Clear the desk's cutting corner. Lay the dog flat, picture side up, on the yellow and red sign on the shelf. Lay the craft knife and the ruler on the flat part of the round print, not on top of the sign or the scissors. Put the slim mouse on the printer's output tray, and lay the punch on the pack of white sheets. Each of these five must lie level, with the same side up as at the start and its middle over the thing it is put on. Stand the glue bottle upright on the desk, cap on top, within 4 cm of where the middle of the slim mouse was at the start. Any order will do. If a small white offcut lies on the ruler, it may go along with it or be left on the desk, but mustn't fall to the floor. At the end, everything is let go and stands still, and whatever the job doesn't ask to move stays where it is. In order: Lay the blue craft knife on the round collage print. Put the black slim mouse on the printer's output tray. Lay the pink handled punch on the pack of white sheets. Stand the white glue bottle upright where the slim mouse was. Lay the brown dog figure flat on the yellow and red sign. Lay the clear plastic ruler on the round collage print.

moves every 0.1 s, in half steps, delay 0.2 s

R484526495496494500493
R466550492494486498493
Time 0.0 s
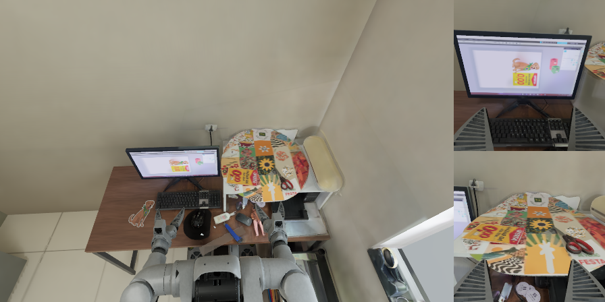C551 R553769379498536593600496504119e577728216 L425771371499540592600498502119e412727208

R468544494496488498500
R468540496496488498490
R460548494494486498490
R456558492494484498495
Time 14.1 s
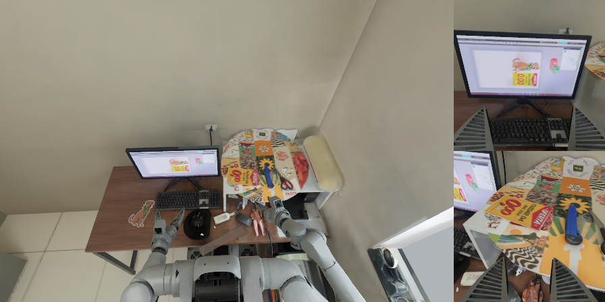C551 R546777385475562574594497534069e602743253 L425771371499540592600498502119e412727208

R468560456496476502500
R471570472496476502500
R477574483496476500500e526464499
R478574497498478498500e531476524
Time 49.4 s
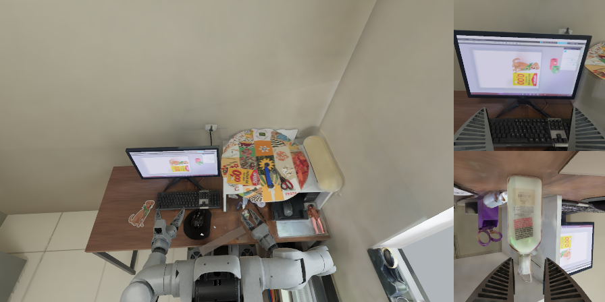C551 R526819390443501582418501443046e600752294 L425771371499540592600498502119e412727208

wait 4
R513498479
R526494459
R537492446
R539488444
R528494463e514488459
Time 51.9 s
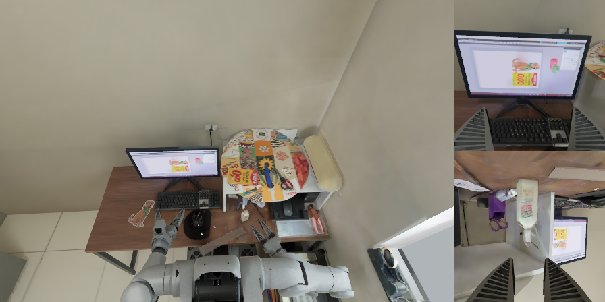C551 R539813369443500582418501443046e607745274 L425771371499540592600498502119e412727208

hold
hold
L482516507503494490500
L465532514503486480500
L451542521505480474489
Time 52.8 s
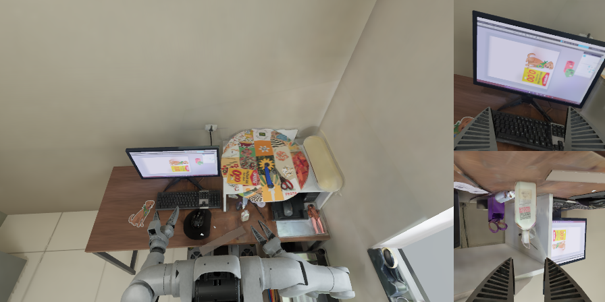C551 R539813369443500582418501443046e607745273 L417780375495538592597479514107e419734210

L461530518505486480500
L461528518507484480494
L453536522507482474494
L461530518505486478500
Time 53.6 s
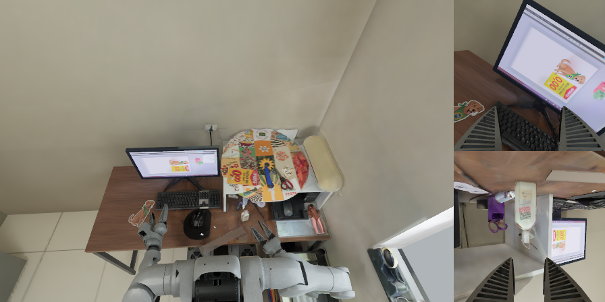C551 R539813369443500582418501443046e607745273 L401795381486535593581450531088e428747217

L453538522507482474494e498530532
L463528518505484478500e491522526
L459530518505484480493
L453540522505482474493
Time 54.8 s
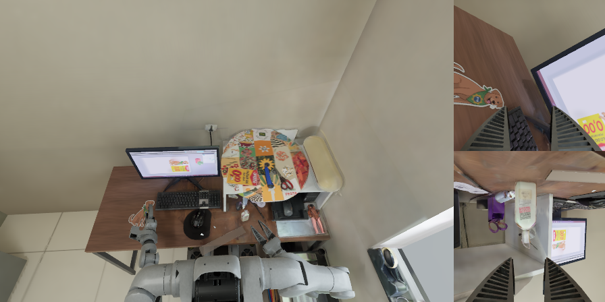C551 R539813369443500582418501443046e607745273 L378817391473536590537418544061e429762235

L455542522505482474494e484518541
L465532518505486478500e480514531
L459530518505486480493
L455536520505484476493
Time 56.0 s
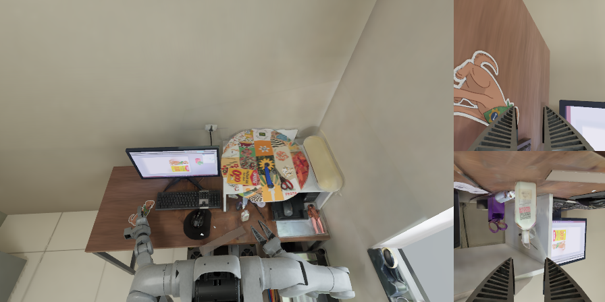C551 R539813369443500582418501443046e607745273 L359835399466541584491409540039e427770254

L490508503500496494500
L490506503502496494500
L488506503502496496500
L490506505500496496500
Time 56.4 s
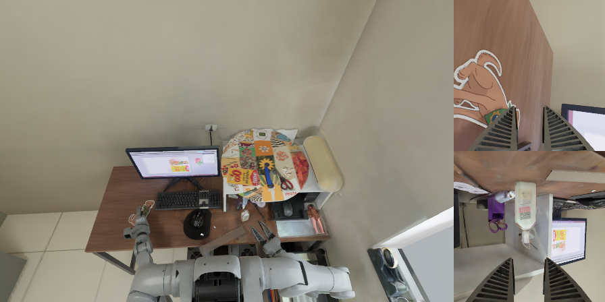C551 R539813369443500582418501443046e607745273 L358837400465542584486409540039e425770256

L490504505
L492502502
L494500500
hold
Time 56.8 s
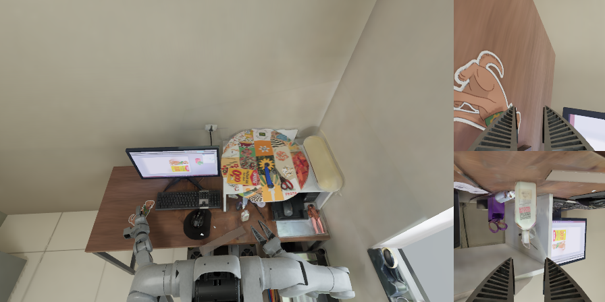C551 R539813369443500582418501443046e607745273 L356838401465542583484409539039e424770257

hold
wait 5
L500520500
L500538500
L500538500
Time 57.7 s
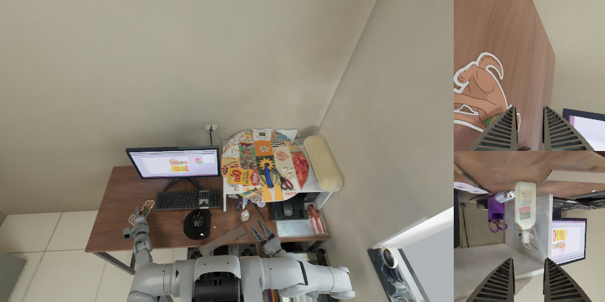C551 R539813369443500582418501443046e607745273 L356838401464542583483409539039e424770258

L502532502
L502528502
L502526502
L504516500
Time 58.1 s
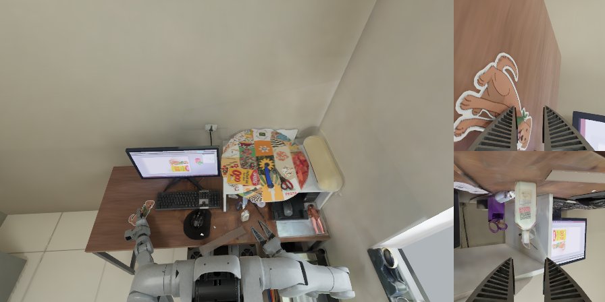C551 R539813369443500582418501443046e607745273 L355846400464542583483409539039e423771260

L506514494
L510512468
L511512444
L512514431
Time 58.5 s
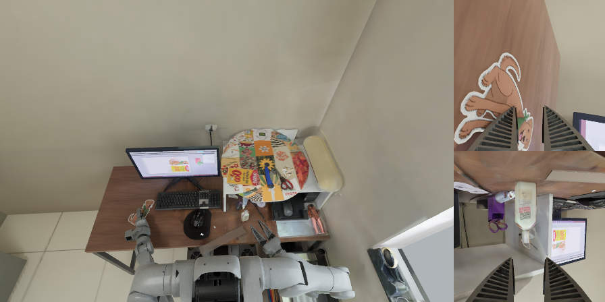C551 R539813369443500582418501443046e607745273 L355846400464541584484409537038e423771260

L514514427
L514514425
L514514425
L512512425
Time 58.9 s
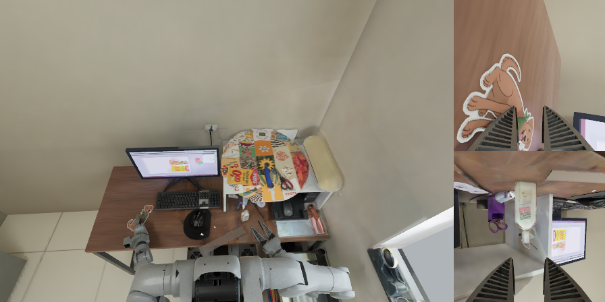C551 R539813369443500582418501443046e607745273 L356846387464541584484409537037e425768250

L512512425
L512512425
L512514427
L512514427e499470448
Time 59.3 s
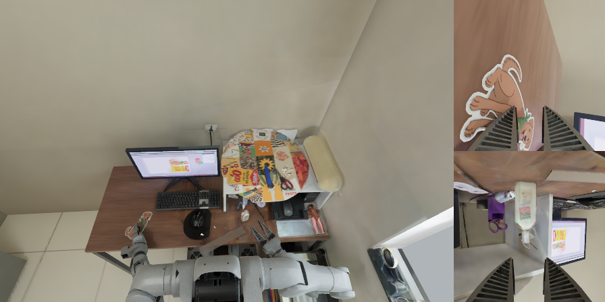C551 R539813369443500582418501443046e607745273 L356846376464541584484409537037e427765242

L512512425e497468450
L508512426
L508512432
L510512454
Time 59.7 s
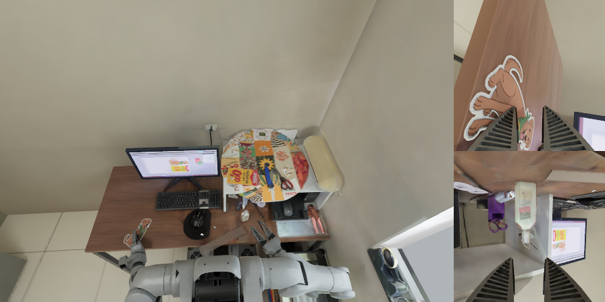C551 R539813369443500582418501443046e607745273 L357846362464541584484409537037e428760233

L509512476
L511492479500500498500
L515474473502498498500e506474466
L522474453506498502500e512468459
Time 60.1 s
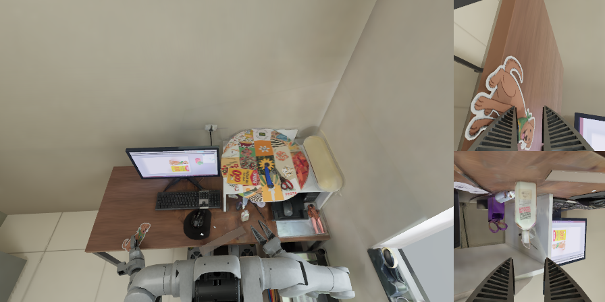C551 R539813369443500582418501443046e607745273 L357846357463541584484409537037e429757228

L526484433510496509500
L523496435510494507500
L526510433512494505500
L524512431514494509500e503488488
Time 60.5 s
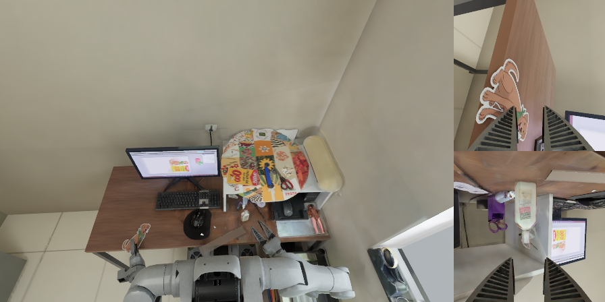C551 R539813369443500582418501443046e607745273 L361841348460535585485406532038e431753223

L525516435512494507500e494492492
L511524450510494507500
L504530466510494507500
L507528482510496507500
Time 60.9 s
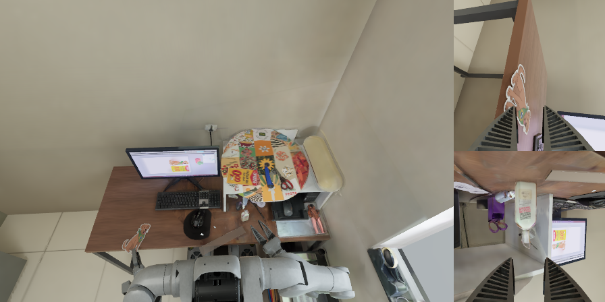C551 R539813369443500582418501443046e607745273 L365843336455525586489403522038e433752221

L507522490510498505500
L506512498506498502500e479514519
L504510502504500502500
L498510498504500504500
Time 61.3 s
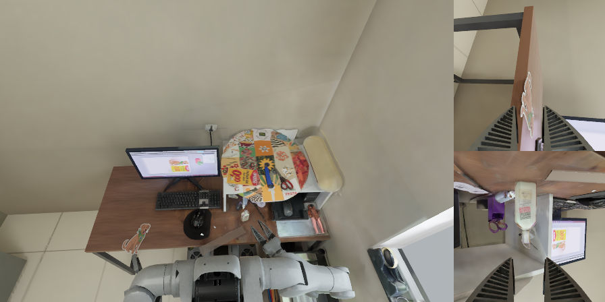C551 R539813369443500582418501443046e607745273 L365848331451517585492402515038e431756226

L498512498
L500508502504498502500
L500508500
L500510500504498502500
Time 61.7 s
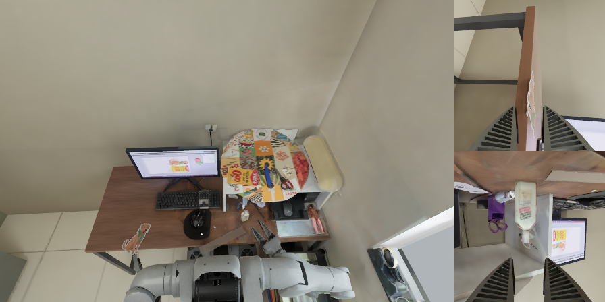C551 R539813369443500582418501443046e607745273 L365851331450515585493401513038e428758229

L500508500
L500504502
hold
L502498502
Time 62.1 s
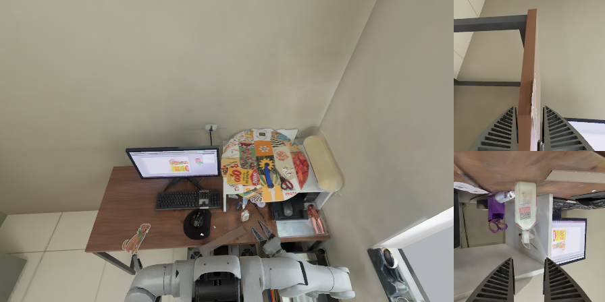C551 R539813369443500582418501443046e607745273 L365853330449513585494401512038e428760233

L504498502
L504498502
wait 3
L491500514504500502500
L481500525506500504500
L474498535508500504500
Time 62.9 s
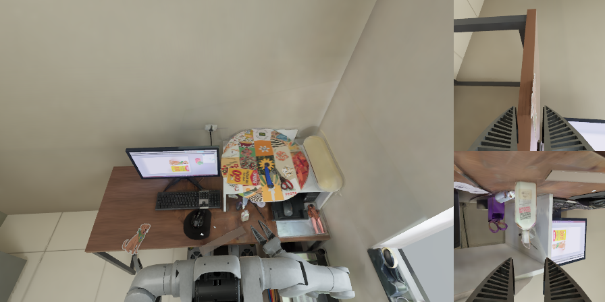C551 R539813369443500582418501443046e607745273 L364852331449512585495401511038e427761234

L474498537508502504500
L474498537506502502500
L472498535506500502500
L483498521504500502462
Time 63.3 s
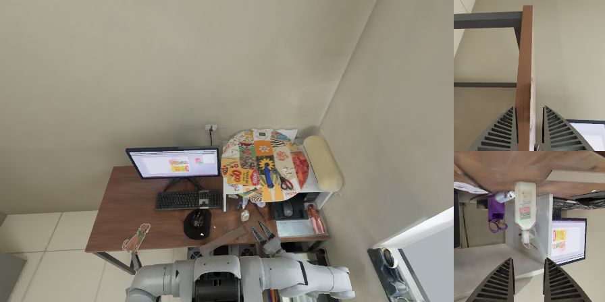C551 R539813369443500582418501443046e607745273 L360853336449507586497400506038e422764241

L493500510502500502462
L498500502500500500482
hold
hold
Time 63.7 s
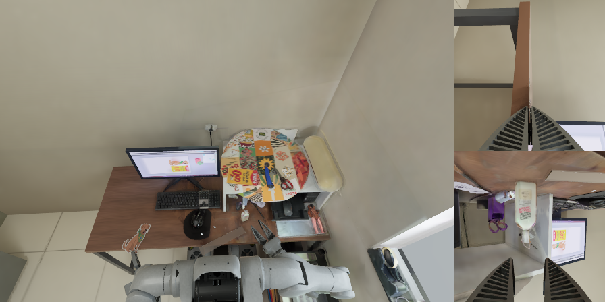C551 R539813369443500582418501443046e607745273 L357852340449504586499400504002e419766246

L500504496
L500494492
L501484490
L498464494502498500499
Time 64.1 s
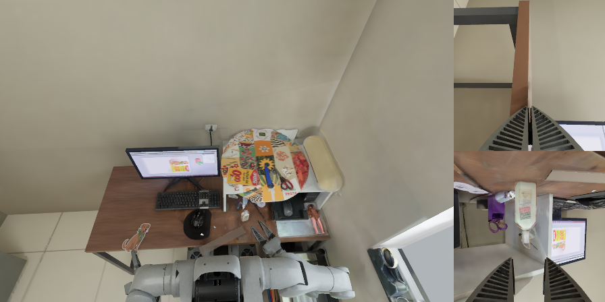C551 R539813369443500582418501443046e607745273 L357852340449504586499400504001e420765246

L494446500504498502499
L492444508506498504499
L489450511506498506499
L492472508
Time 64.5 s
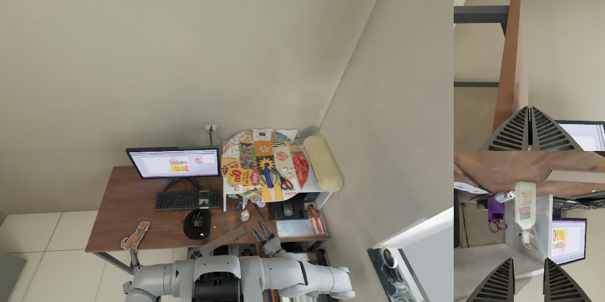C551 R539813369443500582418501443046e607745273 L357844341449503586499400503001e423763239

L494490502
L496498498
L496498498
L496498498
